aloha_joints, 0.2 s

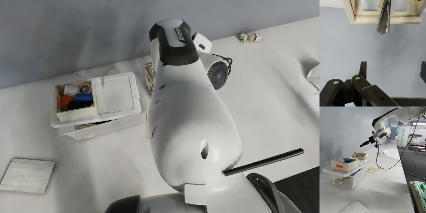R joints -24 9 8 -114 87 164 -99, 706 -206 242, 84 7 -54, -9 100 -1, 70. Camera 149 -5 811, 51 -16 -84, -30 -95 0
[-0.410, 0.159, 0.139, -1.989, 1.519, 2.856, -1.732, 0.80]

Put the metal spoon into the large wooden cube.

[-0.414, 0.132, 0.126, -2.023, 1.484, 2.818, -1.705, 0.80]
